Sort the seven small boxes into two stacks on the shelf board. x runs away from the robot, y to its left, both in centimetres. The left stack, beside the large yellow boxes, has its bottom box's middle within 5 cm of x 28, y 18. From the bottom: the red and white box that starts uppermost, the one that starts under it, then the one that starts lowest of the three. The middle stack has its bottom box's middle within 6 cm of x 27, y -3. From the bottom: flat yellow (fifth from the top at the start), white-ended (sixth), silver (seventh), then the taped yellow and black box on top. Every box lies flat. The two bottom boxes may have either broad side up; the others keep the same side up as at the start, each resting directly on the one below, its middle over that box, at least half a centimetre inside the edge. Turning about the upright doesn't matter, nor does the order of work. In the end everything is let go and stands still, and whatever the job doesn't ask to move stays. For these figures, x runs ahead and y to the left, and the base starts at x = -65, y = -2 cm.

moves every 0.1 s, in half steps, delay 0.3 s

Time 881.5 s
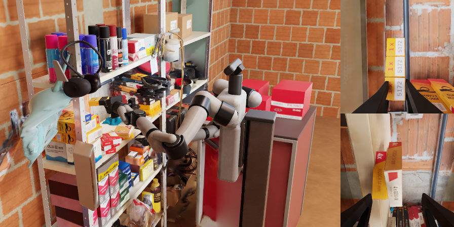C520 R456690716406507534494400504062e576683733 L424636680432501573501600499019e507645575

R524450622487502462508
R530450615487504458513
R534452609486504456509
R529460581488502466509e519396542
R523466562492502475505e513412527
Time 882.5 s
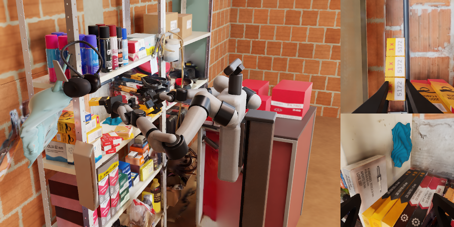C520 R465672766425556535449417525089e587646759 L424636681432501573501600499019e507645575

hold
hold
hold
hold
hold
hold
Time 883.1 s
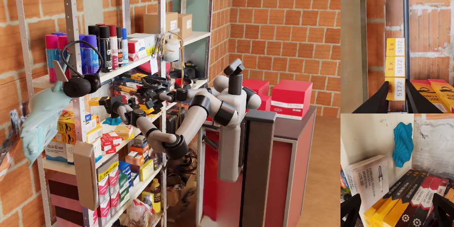C520 R465672765426557535448418525089e586646759 L424636681432501573501600499019e507645575

R482506509498502496494
R464514519495506493494
R434524533492512490482
R412528534489512489486
R401530538488514487477
R398526535488514487485
R414530522488510486485
R432534508486506486494
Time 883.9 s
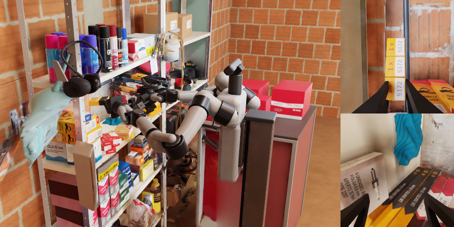C520 R454680776436566540443425533064e573649755 L424636681432501573501600499019e507645575

R458542498485502485500
R475548493484500483500
R498526486490498491500
R515506479
R529502475
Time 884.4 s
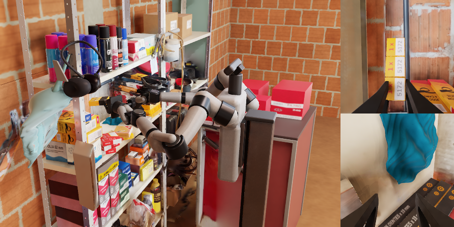C520 R440691783451579537436438545045e553650746 L424636681432501573501600499019e507645575

R542522487
R534524493
R523520493
R513496495
R509472496
